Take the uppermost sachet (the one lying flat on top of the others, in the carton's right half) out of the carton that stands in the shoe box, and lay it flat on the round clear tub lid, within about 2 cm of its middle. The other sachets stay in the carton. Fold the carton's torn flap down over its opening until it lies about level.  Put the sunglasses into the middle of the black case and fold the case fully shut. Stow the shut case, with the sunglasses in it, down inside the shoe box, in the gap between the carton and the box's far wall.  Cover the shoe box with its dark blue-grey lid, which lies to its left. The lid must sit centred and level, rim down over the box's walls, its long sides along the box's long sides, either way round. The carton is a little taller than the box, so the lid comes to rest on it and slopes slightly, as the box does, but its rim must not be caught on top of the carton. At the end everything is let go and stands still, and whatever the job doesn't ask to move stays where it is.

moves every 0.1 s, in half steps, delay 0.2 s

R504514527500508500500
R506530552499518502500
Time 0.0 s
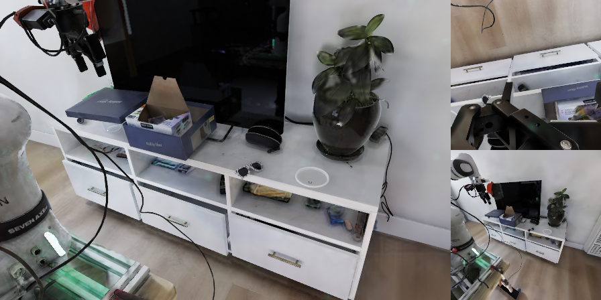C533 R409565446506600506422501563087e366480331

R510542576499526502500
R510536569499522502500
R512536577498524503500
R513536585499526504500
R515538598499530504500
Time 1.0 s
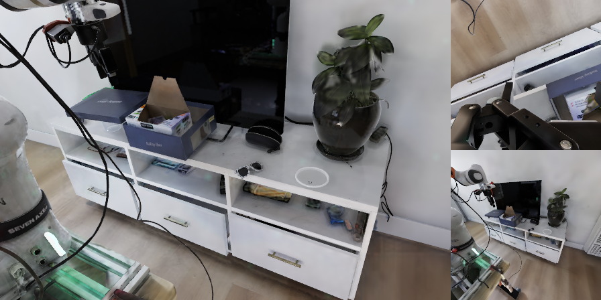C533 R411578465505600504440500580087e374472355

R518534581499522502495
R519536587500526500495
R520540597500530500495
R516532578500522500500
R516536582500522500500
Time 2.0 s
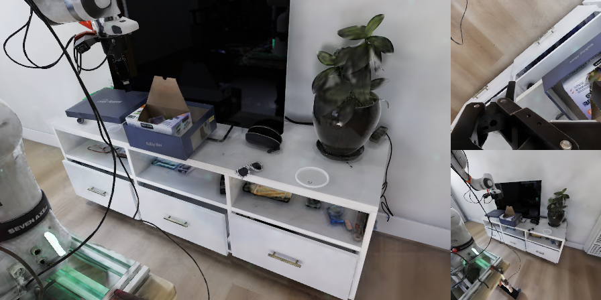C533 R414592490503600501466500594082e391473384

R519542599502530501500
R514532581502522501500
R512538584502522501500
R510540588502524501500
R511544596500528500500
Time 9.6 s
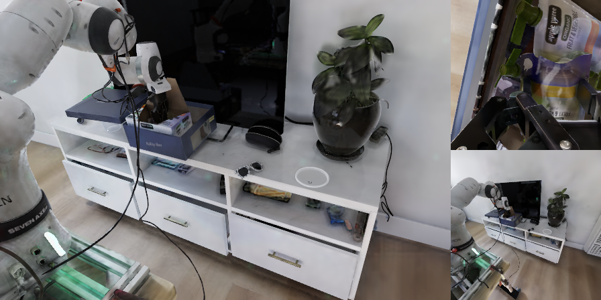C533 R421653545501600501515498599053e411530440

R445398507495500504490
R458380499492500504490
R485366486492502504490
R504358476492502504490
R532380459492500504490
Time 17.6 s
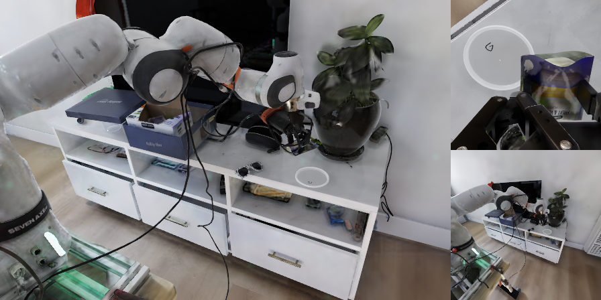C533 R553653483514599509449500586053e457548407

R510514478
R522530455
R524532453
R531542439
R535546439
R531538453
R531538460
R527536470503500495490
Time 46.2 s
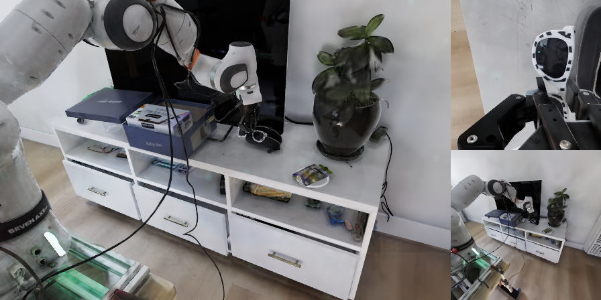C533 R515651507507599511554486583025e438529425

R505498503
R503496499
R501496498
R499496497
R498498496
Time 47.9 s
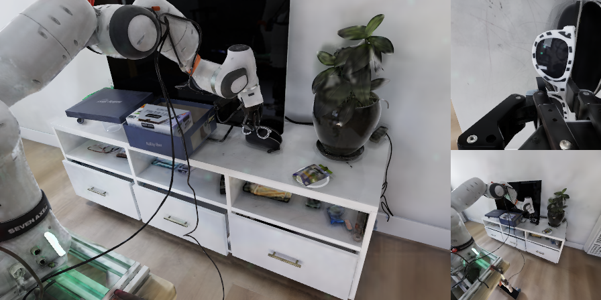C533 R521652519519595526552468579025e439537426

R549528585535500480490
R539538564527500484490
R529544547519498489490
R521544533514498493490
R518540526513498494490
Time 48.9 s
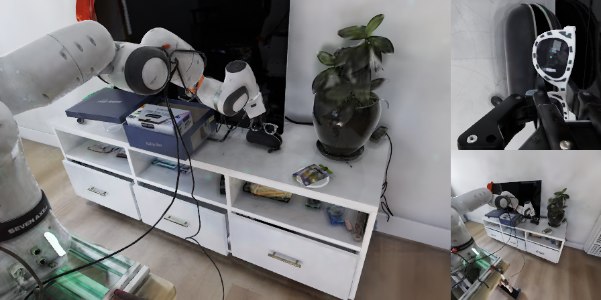C533 R529656532529587541548450572025e440554427

R493570493
R490578489501498503490
R489582488503498502490
R487582487
R487582484
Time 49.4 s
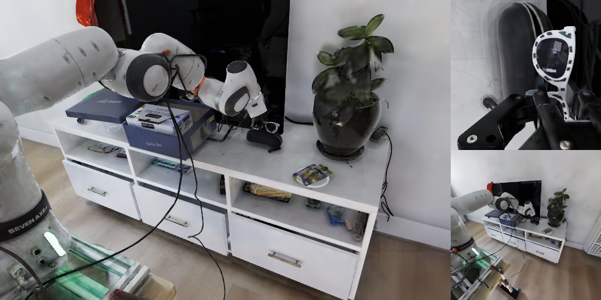C533 R530656534530586542547448572025e440558427

R485584483501500503514
R483584482501500503509
R483584479501500503509
R485572483
R483574479
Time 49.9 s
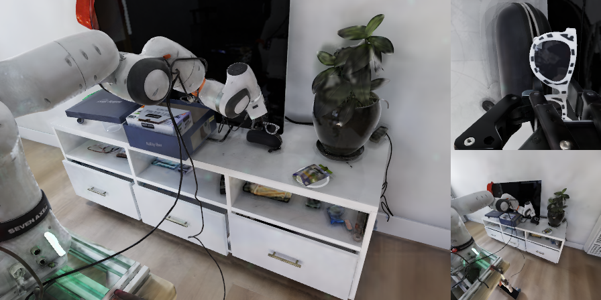C533 R531657535530585544547447571034e440560427

R483574479
R483574479
R483574479
R483574479
R483574479
R483574479
R483574479
R483574479
R483574479
R483574479
R483574479
R483574479
R483574479
R483574479
R483574479
R483574479
R483574479
R483574479
R483574479
R500500500500500500500
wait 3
R498502499500500500466
R500502500500500500466
R498502499500500500469
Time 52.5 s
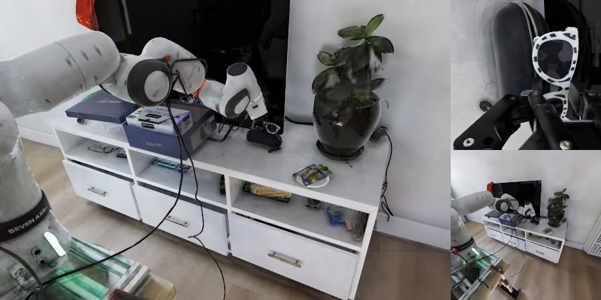C533 R531657535530585544547447570031e440560427

R498502499498498499472
R498502499498498499472
R498502499498498499472
hold
hold
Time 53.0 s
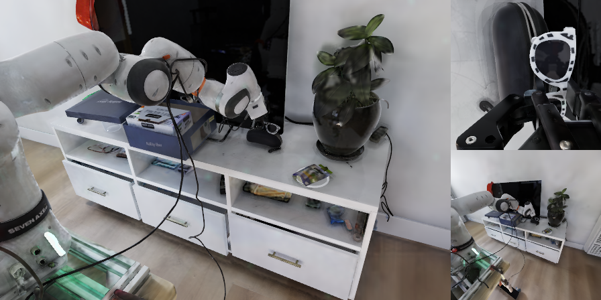C533 R531657535530585544547447570028e440560427

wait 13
R498486499
R497468498
R493454488
R489442481
R480442458
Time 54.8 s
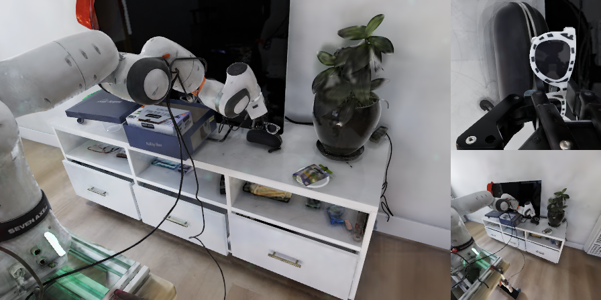C533 R530656534530585543547448572028e440556427

R470448437
R467460433
R457472424
R449476421504500501490
R451476432
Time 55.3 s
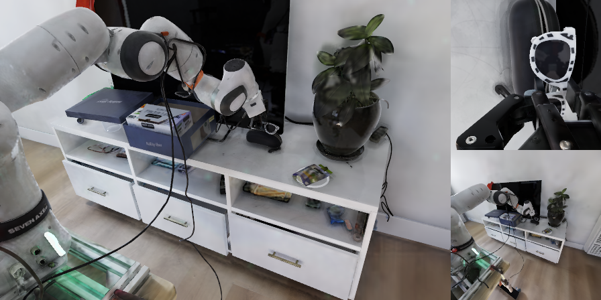C533 R528653524530586541547449572028e441543426

R450484431503498502490
R451492432501498503490
R458492444
R460502448499498502490
R463508454499498502490
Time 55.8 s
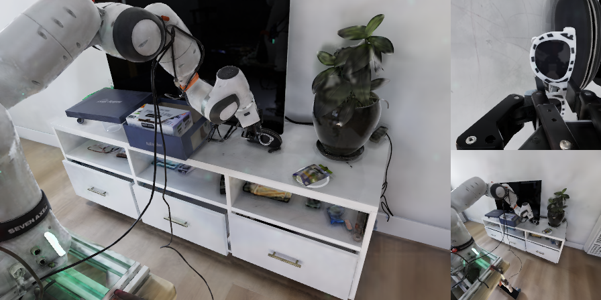C533 R520657509527589538548454574028e442532422

R468510462499498502490
R480498480
R487494487504500498490
R491490492504500498490
R493490496
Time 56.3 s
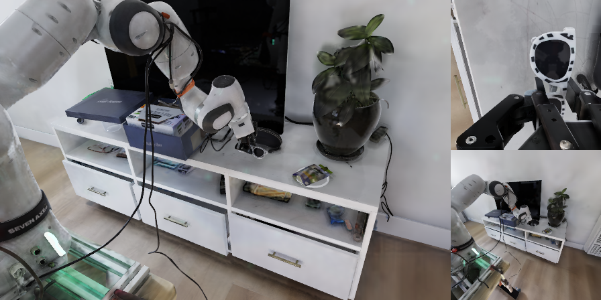C533 R514664499523592533550460577028e442529421

R497488498505498496490
R500486500505498496490
R502484504505500496490
R503484507508500496490
R503484507508500496490
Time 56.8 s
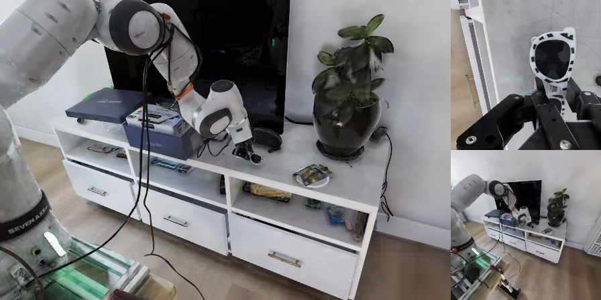C533 R511667494521593530550463578028e443528420

R503484507506500494490
R505480511508500496490
R506476516508500496490
R510474521509500494490
R512472522509500494490
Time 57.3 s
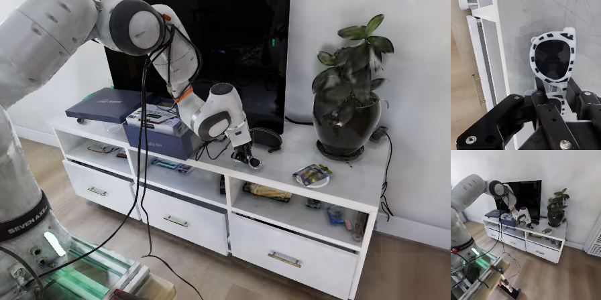C533 R510669492521594529550465579028e443528420

R511472524509500494490
R511472524509500494490
R506476520508498496490
R502484516507498497490
R500492507
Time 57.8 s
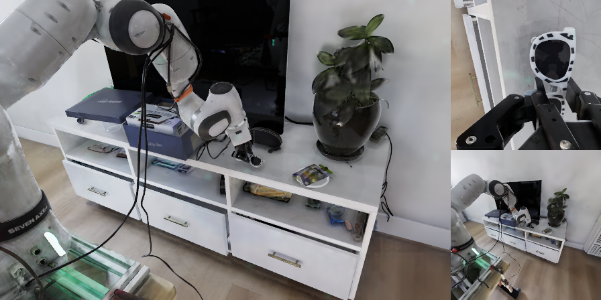C533 R511667494523592531550462578028e443528420

hold
hold
hold
hold
hold
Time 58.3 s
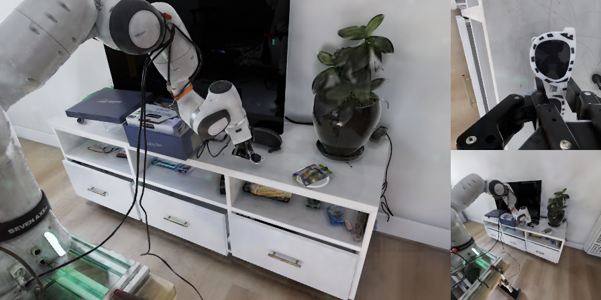C533 R511666494523592533549460577028e444528419

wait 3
R502514501
R502524501497500501490
R502526501
R503534502
R505536503
R508536505
R512532508
R514530512
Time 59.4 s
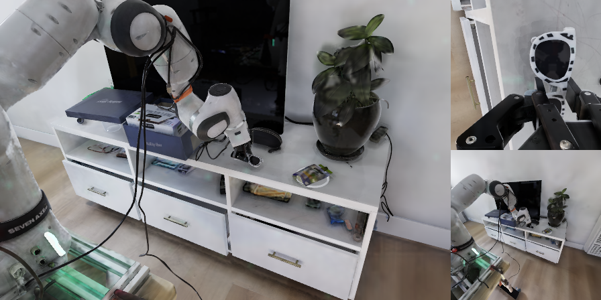C533 R510669493522592532549461578028e444529419

R514530512
R514530512
R514530512
R514524512
R514520512
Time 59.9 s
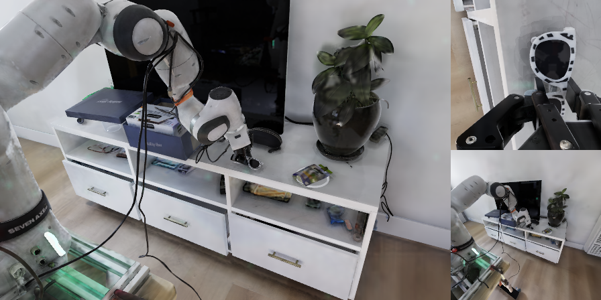C533 R510672493521592532550462578028e444531419

R514516512
R514514512
R514514512499500497514
R511514509499500497513
R508512505499500497513
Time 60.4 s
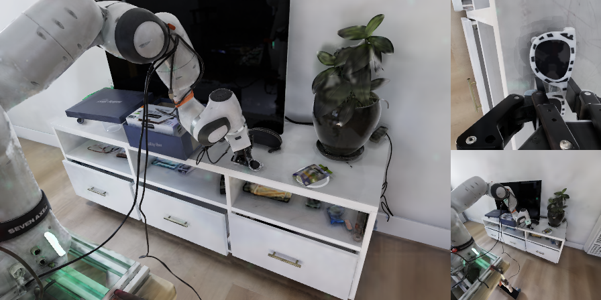C533 R510673494522592532550461578028e444533420

R505508503499500497506
hold
hold
R499496497
R499496497
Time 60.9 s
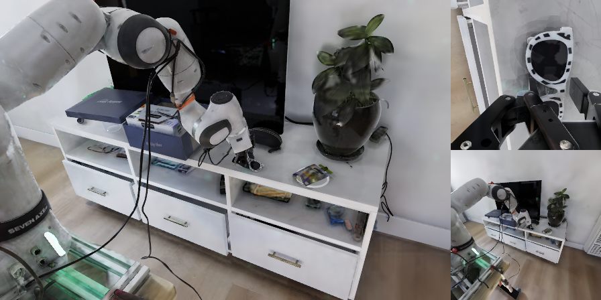C533 R512675495523592532549461578041e444535421

R498496496
R498496496
R497496498
R497496498
R497496498
R497496498
R497496498
R497496498
R497496498
R497496498
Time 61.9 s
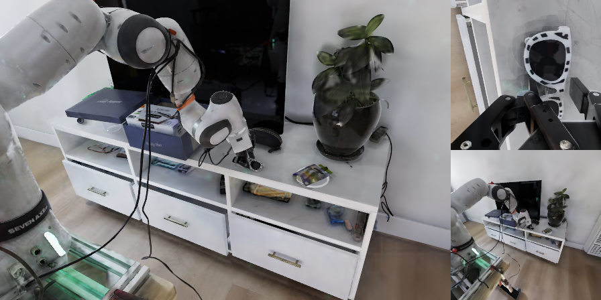C533 R512674495523592532549460578041e444535421

R497498498
R497498498
R497498498
hold
hold
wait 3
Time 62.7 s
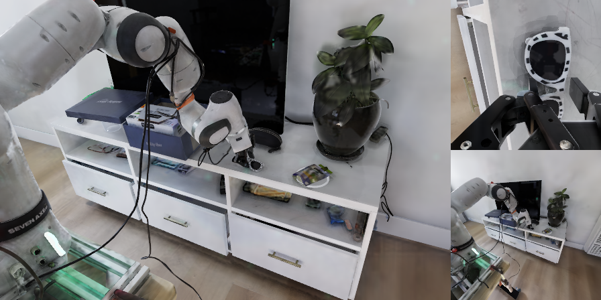C533 R511674495523592532549461578041e444534421

R499500497
R496498495
R494490491
R493482488
R492472487
R491464485
R493472486
R495480489
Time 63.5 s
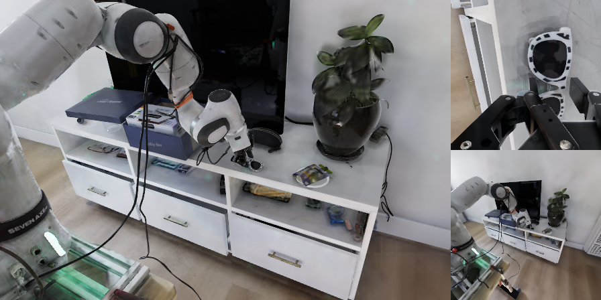C533 R510671493523592532549461578041e444532420

R498490492
R499496494
R502500497
R504500498
R504500498
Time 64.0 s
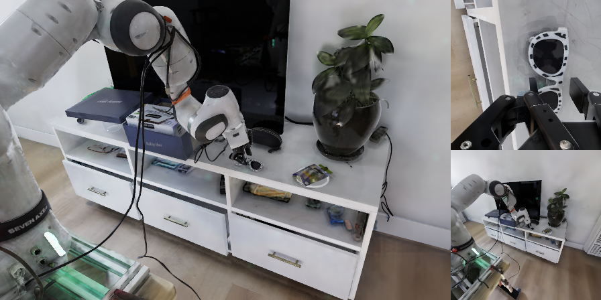C533 R509669492523592531549461578041e443528419

hold
hold
hold
R497500505
R498500503
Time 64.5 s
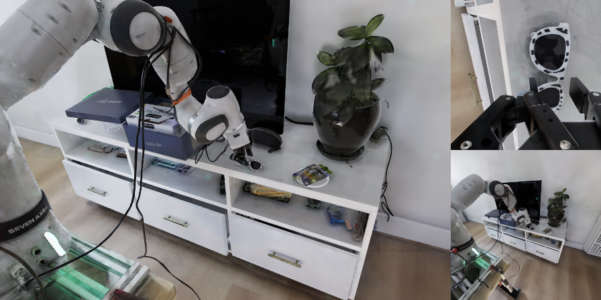C533 R510669491523592532549461578041e443528419

hold
hold
hold
hold
hold
hold
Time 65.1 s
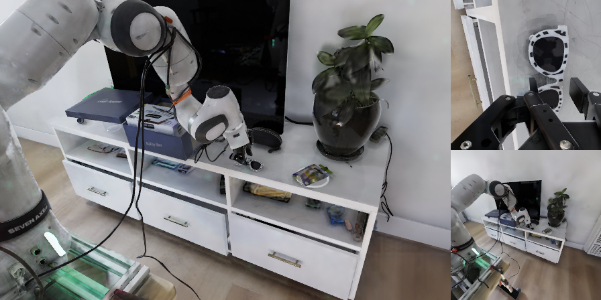C533 R510669492523592532549461578041e444528419

hold
R506464516
R512426529
R521402552499500502495
R523394568498500503495
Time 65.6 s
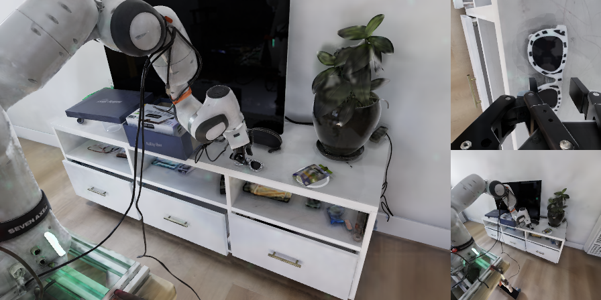C533 R511664494524591533549459577040e442526419

R528416578497500505483
R534442582498500503486
R534470575498502503490
R539492576496502502485
R545506585496502502486
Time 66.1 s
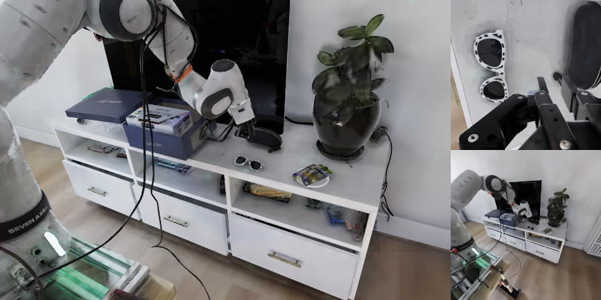C533 R515649506523591536547458578021e440522420

R545514585496502502486
R544522582497502501491
R543530573
R539532564
R531530551
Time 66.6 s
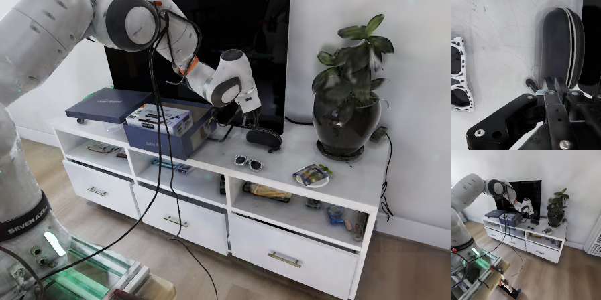C533 R520647518521591537547458577005e440529423

R526530544
R522528539
R520526532
R519524529494502498495
R516524527494502498514
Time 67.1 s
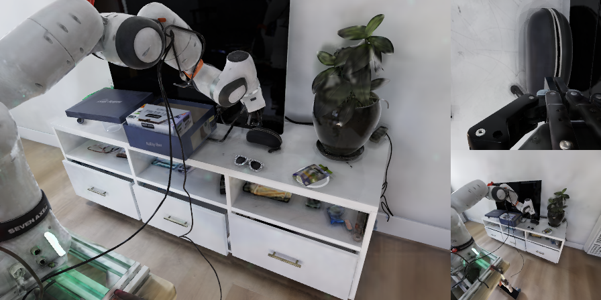C533 R524650524521591537547458577005e440539425

R514524526494502498500
R514524526494504498500
R511520519494504498492
R507518514494502498486
R505514511492502497489
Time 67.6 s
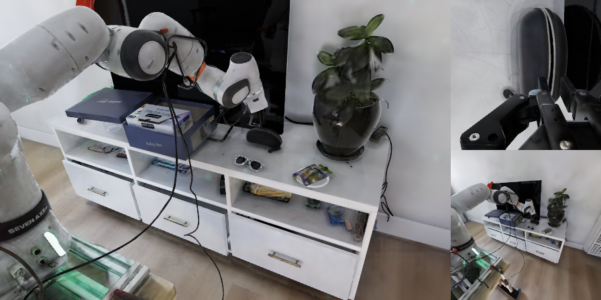C533 R526652528520590538548457577016e441545426

R502512508492502497500
R503510507492502497500
R501510506492502497500
R503508507494502498495
R503504507497502498514
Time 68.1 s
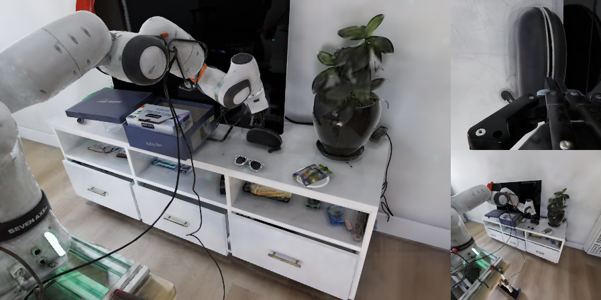C533 R526654528520591536548458577005e440548427

R506498506
R506496502
R506496499500500500492
R502496497500500500486
R499498497500500500489
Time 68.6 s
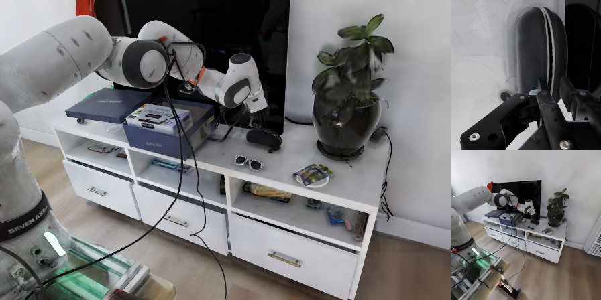C533 R527654529522591535548459577016e440551427

hold
hold
hold
hold
hold
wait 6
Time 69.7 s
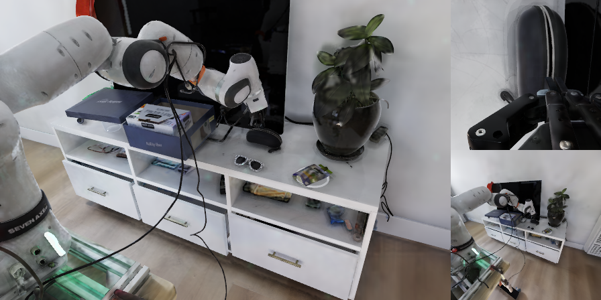C533 R527655529522591534548459578005e440551427

R500496500
R500496500
R501504506503498499495
R501514513504496498514
R503522517504494498500
R504528519506494499500
R507528519506494499492
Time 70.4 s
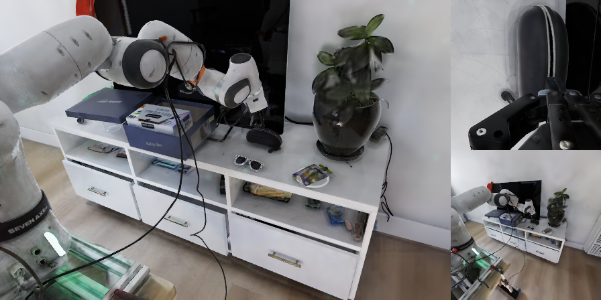C533 R526655529522591534548459578013e440551427

R510528518506494499486
R512524518504496498489
R512524518504496498500
R511520517504496498500
R510516514
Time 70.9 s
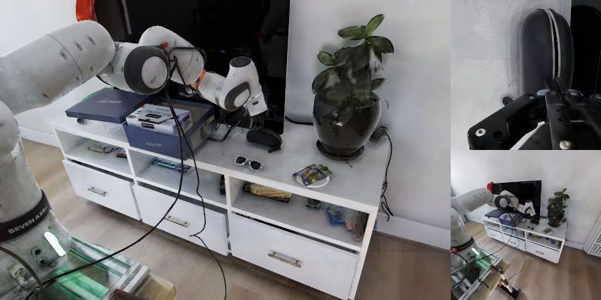C533 R526658530522591535547459578005e440555427

R506514509
R506512506500496500495
R502510504499496502514
R501510503
R498512499496496502500
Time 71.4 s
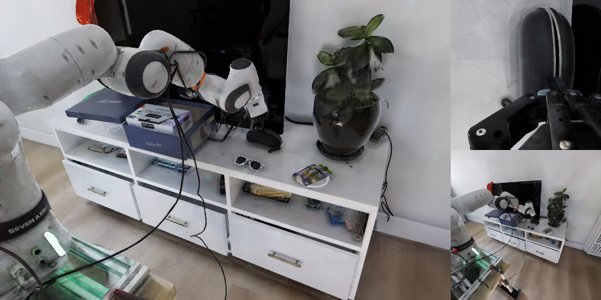C533 R527659530522591535547458578003e440556427

R497512498495496504492
R496512495495496504486
R496510495494496506489
R498508496495496504500
R499506497
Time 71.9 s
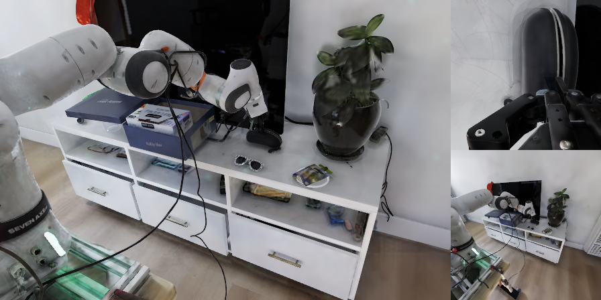C533 R526660529520592534547460579005e440556427

hold
hold
R502502501498498503514
R502502501498498503507
R503502502
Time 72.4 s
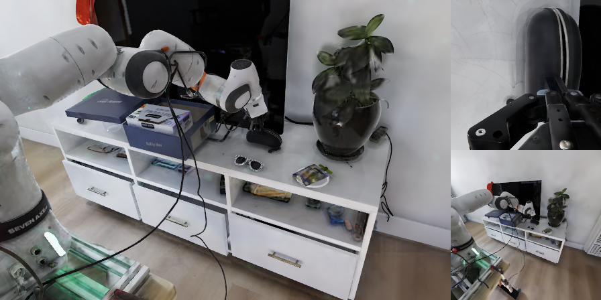C533 R526660529520592533548461579008e440556427

R502504504
R502506504
R501508506
R501508503
R501504503
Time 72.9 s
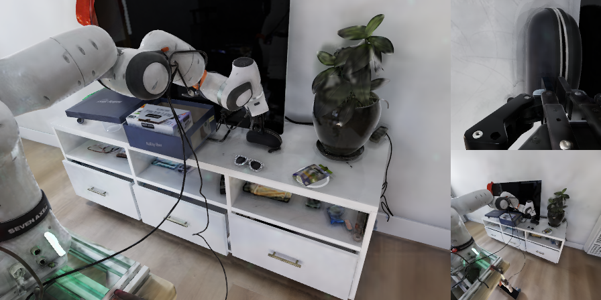C533 R526660529519593533547463580012e440557427

hold
hold
hold
R498502499500500500507
R498502499500500500507
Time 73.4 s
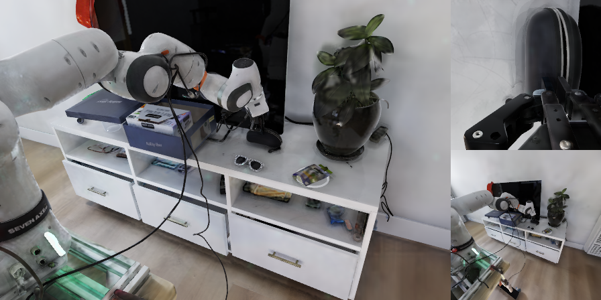C533 R526660529519592533547462580012e440559427

R498502499500500500505
hold
hold
hold
hold
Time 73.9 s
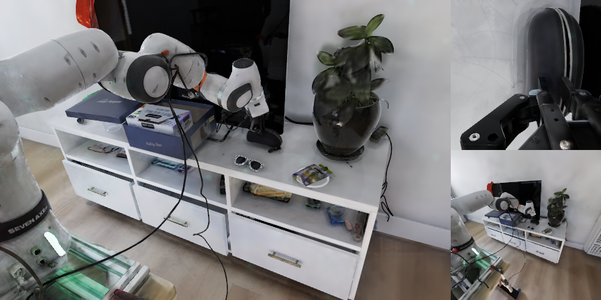C533 R526660529519593533547462580020e440559427

hold
hold
hold
R498500499500500500507
R498500499500500500507
R498500499500500500505
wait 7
R500498500500500500507
R500498500500500500507
R500498500500500500505
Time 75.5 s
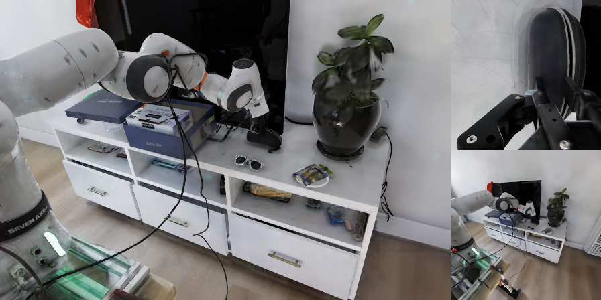C533 R526661529519593533547462580028e440559427

R499496502
R499496502
R499496502
R500496500
R502496501
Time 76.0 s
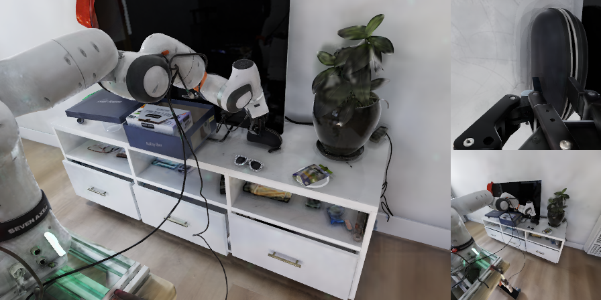C533 R526661529519593533547462580033e440559427

R502496501
R502496501
R502498501500500500507
R500498500500500500507
R500500500500500500505
hold
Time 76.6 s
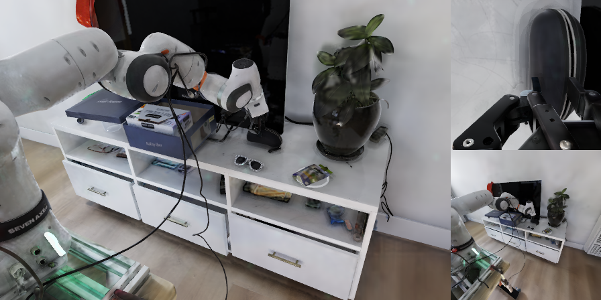C533 R526660529519593533547462580040e440558427

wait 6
R500500500500500500507
R500500500500500500507
R500500500500500500505
hold
hold
